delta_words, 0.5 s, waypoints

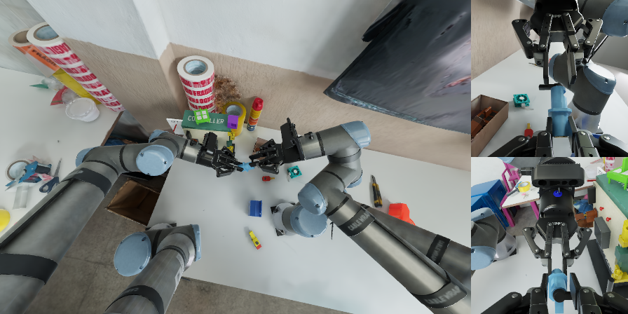R 99 476 183, -82 58 -5, 10 23 97, 29. L 58 527 176, 94 30 -18, -11 -24 -97, 21. Camera 762, 7 92 38, 100 -7 0

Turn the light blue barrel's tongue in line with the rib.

R left 10 down 10 tipaway 0 open 1 L right 0 tipaway 0 close 21
